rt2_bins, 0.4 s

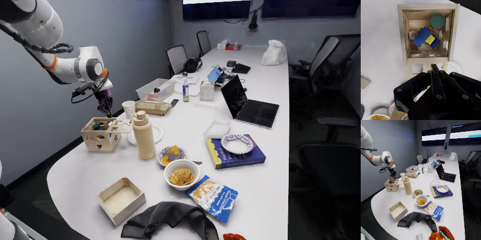R 594 281 191, 2 0 -100, 94 35 2, 0. Camera 27 -415 645, 76 38 -53, 42 -91 -5

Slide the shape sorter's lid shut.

0 135 108 111 127 131 127 255
